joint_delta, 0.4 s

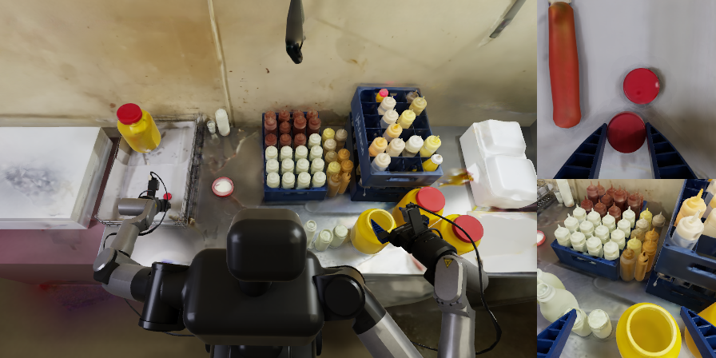R joints 62 -49 -71 -129 56 -57 43, 243 -421 401, 76 29 -59, 38 -92 3, 102. L joints -19 54 -20 -69 -126 -47 -96, 435 462 38, 43 4 -90, 8 -100 0, 37. Camera -106 -34 1343, 46 0 -89, 0 -100 0

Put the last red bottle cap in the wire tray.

L491487494525497510510517
